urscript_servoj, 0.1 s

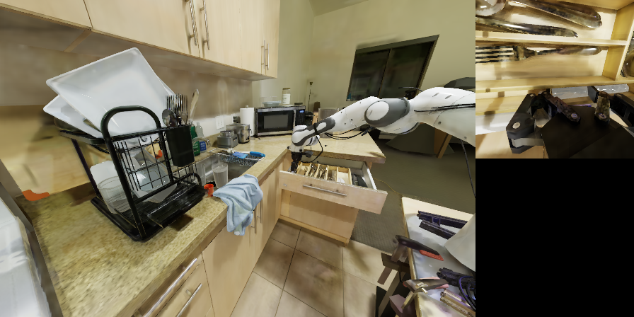R joints -38 69 20 -59 -11 119 -33, 677 -305 -138, -3 18 -98, -17 97 18, 75. Camera 327 672 382, 63 -69 -36, -75 -66 -5
servoj([-0.6715, 1.2072, 0.3471, -1.0219, -0.2006, 2.0759, -0.5705])
rq_move(36)

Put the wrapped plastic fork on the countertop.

servoj([-0.6783, 1.1630, 0.3468, -1.1099, -0.1980, 2.1185, -0.5340])
